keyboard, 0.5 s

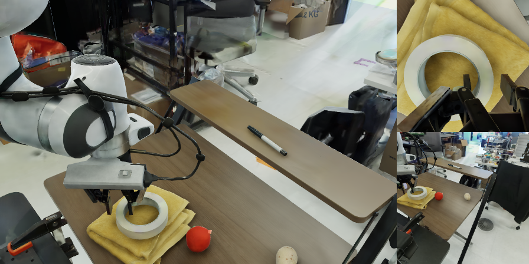R -168 584 563, 0 100 -1, -100 0 1, 42. Camera 638, 0 56 83, 100 0 0

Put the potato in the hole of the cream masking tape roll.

> d28 r52 s16 e1
